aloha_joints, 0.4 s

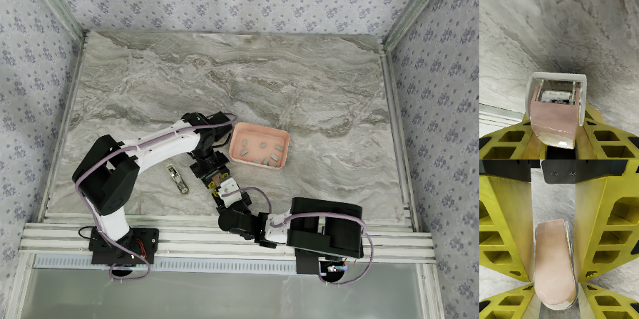R joints 81 103 24 43 40 27, 163 19 21, 74 50 -46, 55 -83 -1, 27. L joints -45 111 73 -60 28 -77, 176 31 43, -40 -26 -88, 58 -81 -3, 25. Camera -31 -37 909, 31 0 -95, 3 -100 0
[-0.788, 1.930, 1.278, -1.047, 0.488, -1.352, 0.27, 1.406, 1.805, 0.413, 0.747, 0.707, 0.479, 0.29]

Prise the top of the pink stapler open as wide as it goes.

[-0.751, 1.882, 1.361, -1.162, 0.441, -1.334, 0.20, 1.418, 1.834, 0.384, 0.738, 0.677, 0.493, 0.00]
